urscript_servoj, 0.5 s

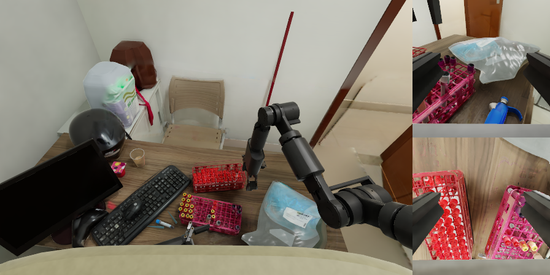R joints -48 100 78 -60 1 102 104, 546 -170 159, 0 0 -100, -100 -4 0, 78. L joints -74 -73 158 -93 -15 -10 23, 318 -35 158, 37 -91 -17, -93 -38 0, 78. Torso joints 293. Base. Camera 120 -2 865, 68 0 -73, 0 -100 1
servoj([-0.8445, 1.7488, 1.3601, -1.0390, 0.0116, 1.7843, 1.8091]) # right
rq_move(0) # right
servoj([-1.2927, -1.2662, 2.7560, -1.6202, -0.2576, -0.1702, 0.3946]) # left
rq_move(0) # left
set_torso([0.293])
set_base([0.000, 0.000, 0.0000])

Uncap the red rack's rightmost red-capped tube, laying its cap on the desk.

set_base([0.025, -0.004, 0.0172])
